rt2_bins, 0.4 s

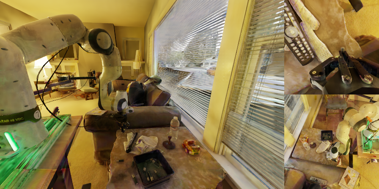R 414 316 36, 1 2 -100, -76 65 0, 10. Camera 357 -489 587, 24 93 -28, 97 -25 2

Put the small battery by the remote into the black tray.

0 143 92 140 127 128 115 255
